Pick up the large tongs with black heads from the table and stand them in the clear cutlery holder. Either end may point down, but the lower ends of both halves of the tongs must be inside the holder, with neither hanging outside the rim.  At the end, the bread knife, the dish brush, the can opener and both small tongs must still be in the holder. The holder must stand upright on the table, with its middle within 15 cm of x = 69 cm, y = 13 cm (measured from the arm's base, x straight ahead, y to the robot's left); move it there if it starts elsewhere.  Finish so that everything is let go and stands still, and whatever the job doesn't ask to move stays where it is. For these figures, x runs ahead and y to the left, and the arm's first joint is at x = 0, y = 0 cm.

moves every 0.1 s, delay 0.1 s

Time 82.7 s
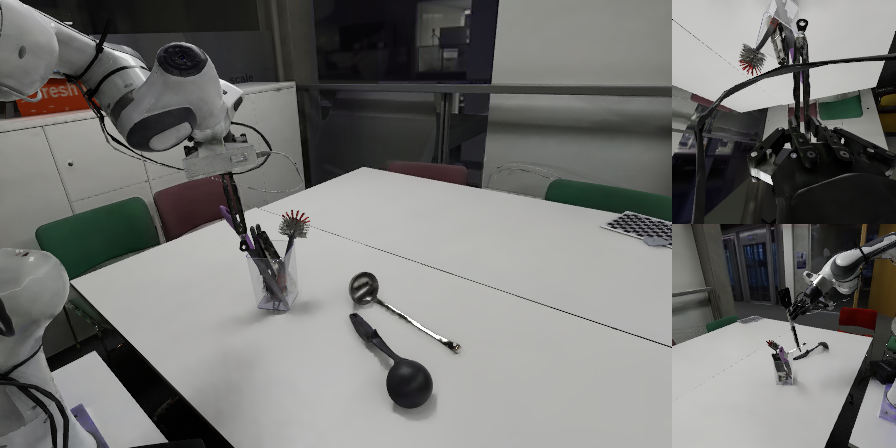C524 R435559472486563576404510474028e396494322

R520494503515497504490
R516495507513497504490
R513496509511498503490
R513498511510498502490
R512500510509498501490
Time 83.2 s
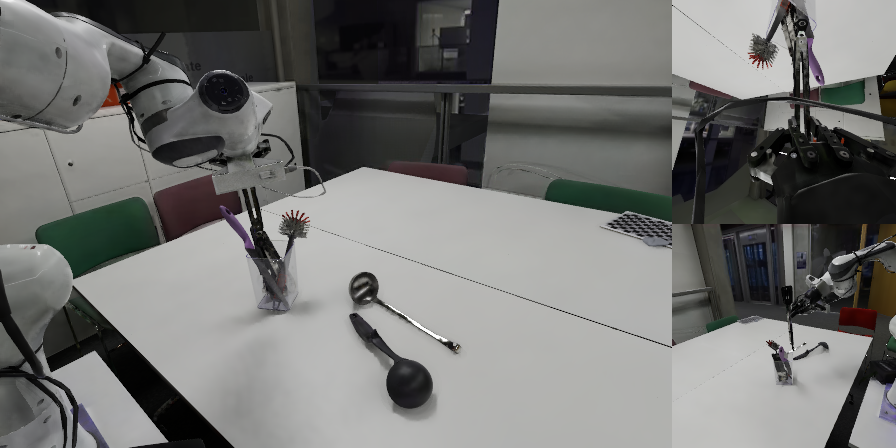C524 R444560473481552584404508473028e408501318

R510500509508499501490
R507498508507499501490
R505498508507499501490
R505497507507499501490
R505498507507499500490
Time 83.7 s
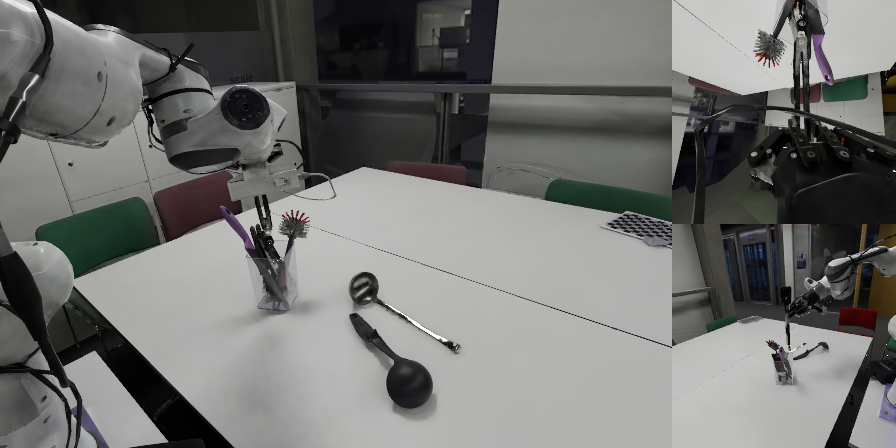C524 R449561475480547586404508473028e415504319

R504498507506499500490
R501497506506499500490
R499497506505499500490
R497496505504499500490
R496496504504499500490
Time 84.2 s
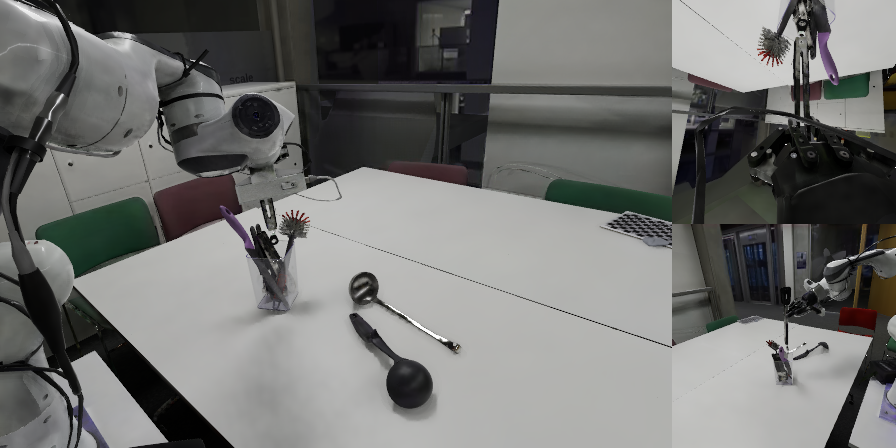C524 R451561476479545587404508473028e418506319

R495496504503500500490
R495497504503499500490
R496497503
R497498502
hold
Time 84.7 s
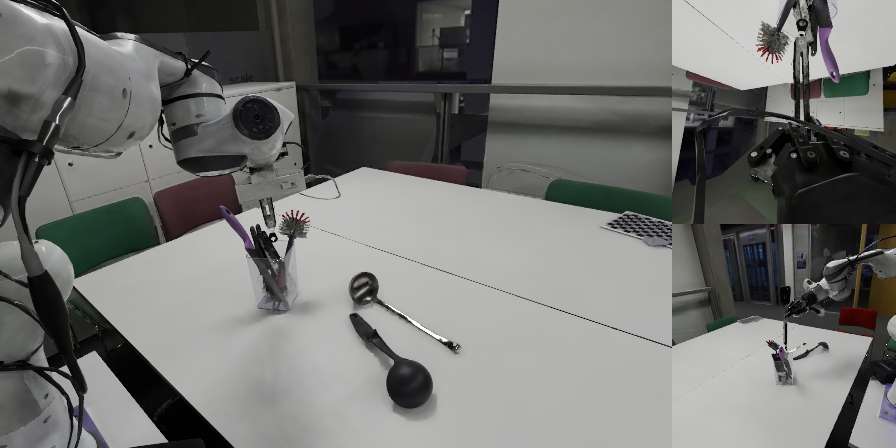C524 R450560477478543588404509472028e419507319

hold
hold
R499502499
R499502499
R499502499
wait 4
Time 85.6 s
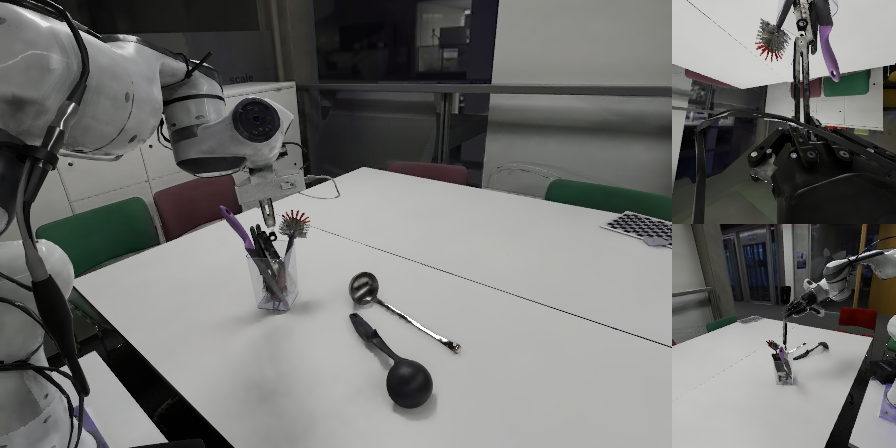C524 R450561477478542588404509472028e420508319

R501515500
R502530501
R502536501
R501541502
R502541503
R502535502
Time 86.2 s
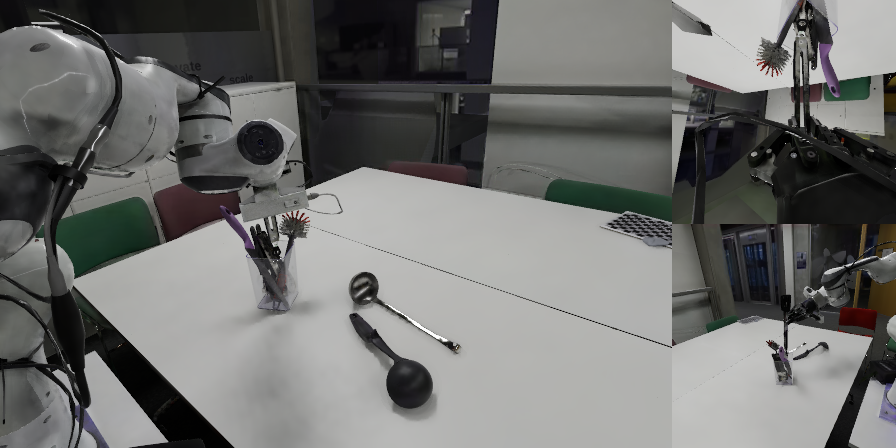C524 R452574476479544587404509472028e425511320

R503537502
R503538502
R503534502
R504536502
R504535503
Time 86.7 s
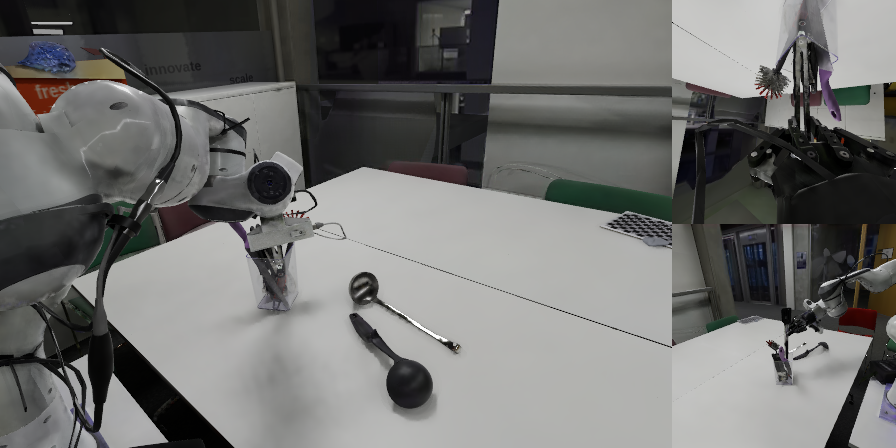C524 R453590476479544587404508472028e433518322

R505533503
R504521503
R504516504
R505513505
R505513505
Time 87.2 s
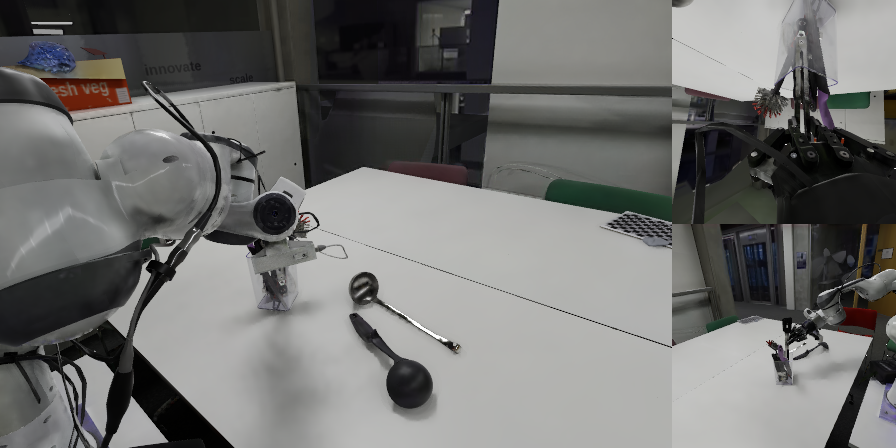C524 R453600476479543588404508473028e439526323

R504513505
R503510505
R503508505
R503507504
R504506504
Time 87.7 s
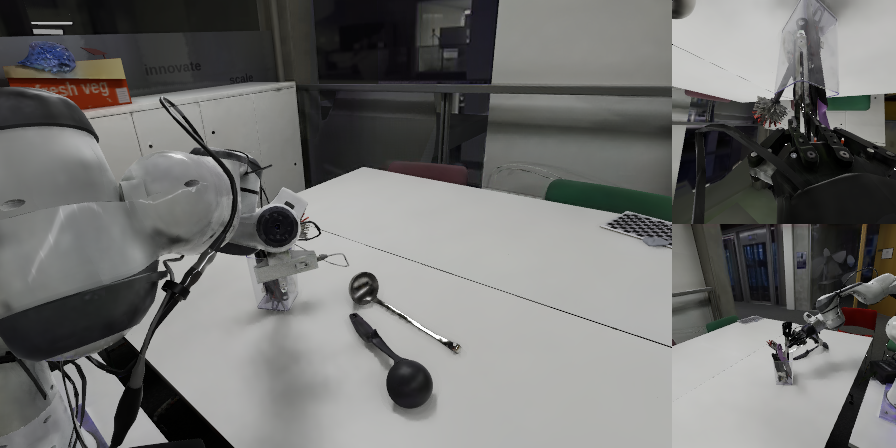C524 R453605476478543588404508473028e441529323

R504506504
R505503505
R504501505
R504500505
R504499504
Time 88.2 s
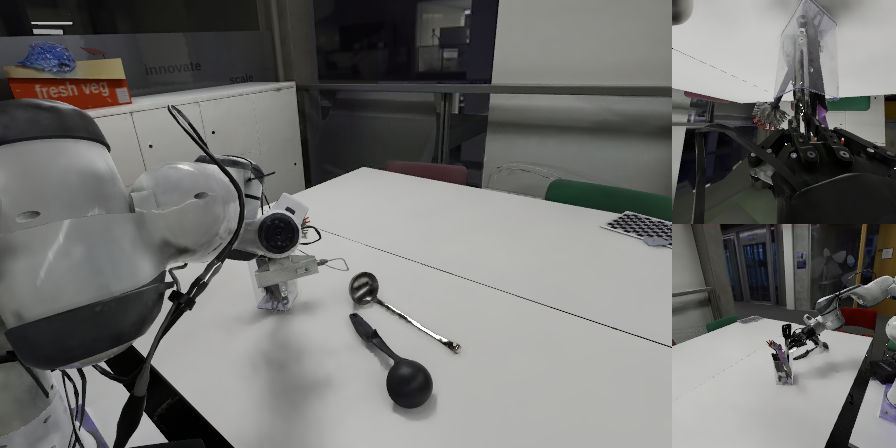C524 R453608476478543588404507473028e442532324

R504499504
R504499504
R504499504
R504499503
R503499501
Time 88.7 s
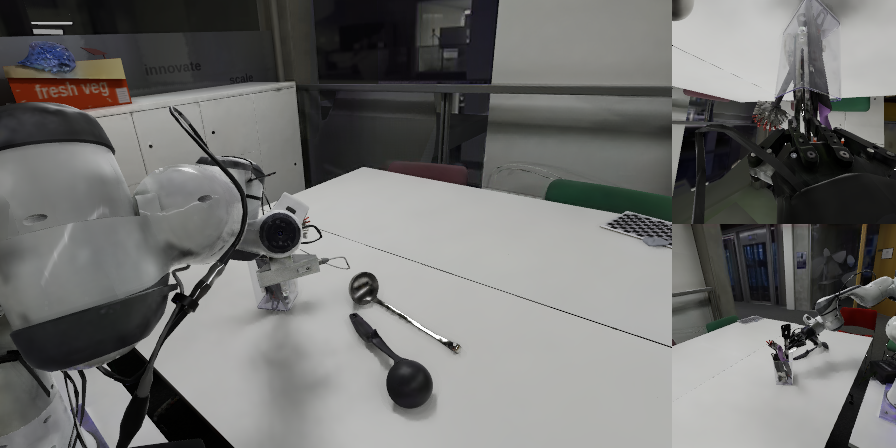C524 R454608477478542588404509472028e443532324

R502499500
R502499499
R501499499
hold
hold
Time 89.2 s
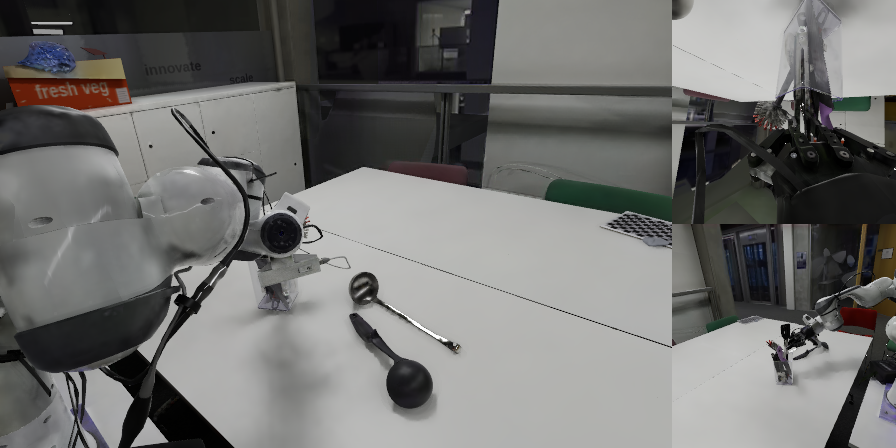C524 R454608477478542588404508472028e443533324

hold
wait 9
R500499499500500499540
R500499499500500499540
R500499499500500499540
R499500499500500500539
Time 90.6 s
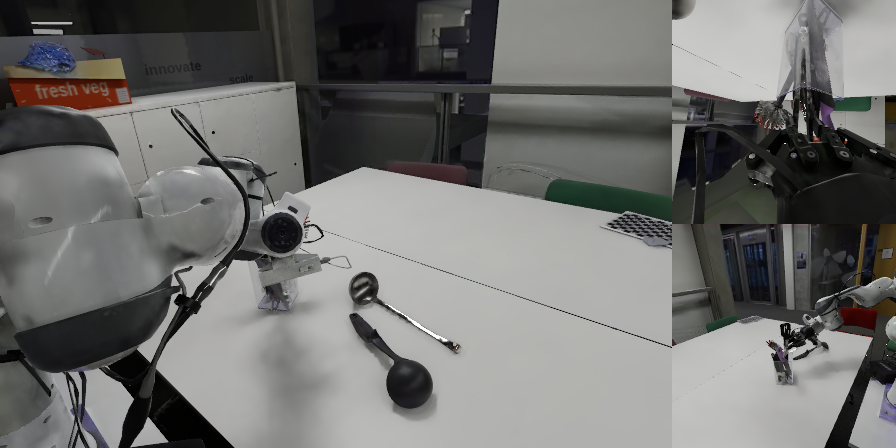C524 R455607477479542588404509472045e443533324

R497500499500500500530
R497500499500500500520
R497500499500500500511
R497501498
R497502498
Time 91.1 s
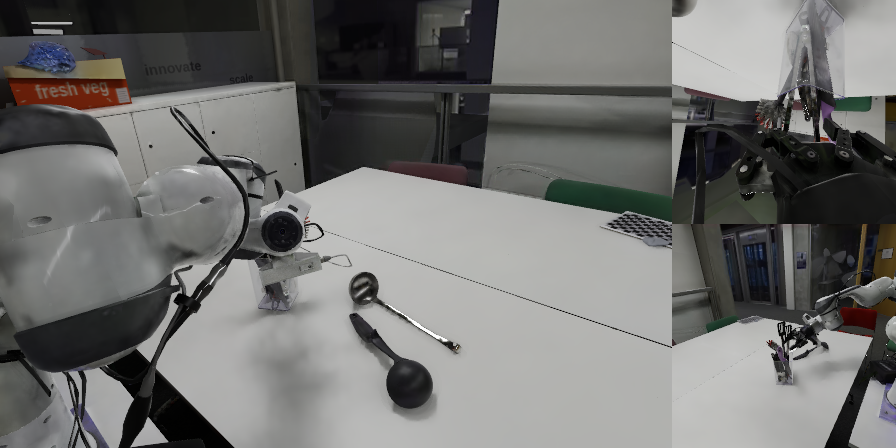C524 R455607478479542588404510472075e443533324

R498502498
R498502498
hold
hold
hold
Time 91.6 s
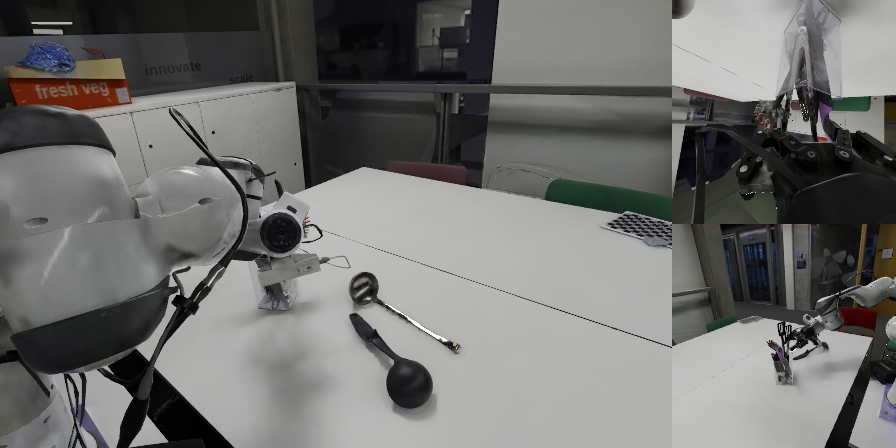C524 R454607477478542588404509472075e442532323

hold
R505491486
R508481472
R511473458
R511468449
R509468445
